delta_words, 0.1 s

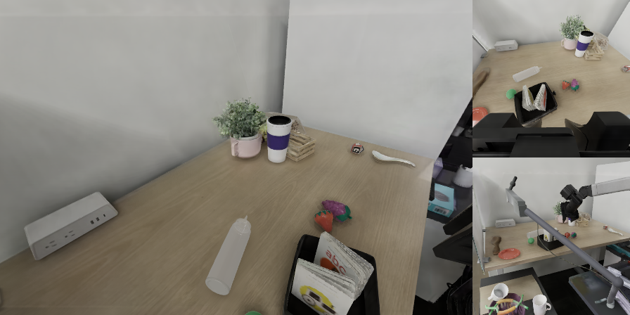R 275 253 175, -51 59 62, 77 0 64, 49. Camera 450, -2 53 85, 100 4 0

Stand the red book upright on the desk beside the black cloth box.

R left 36 down 17 near 21 tipaway 2 cw 8
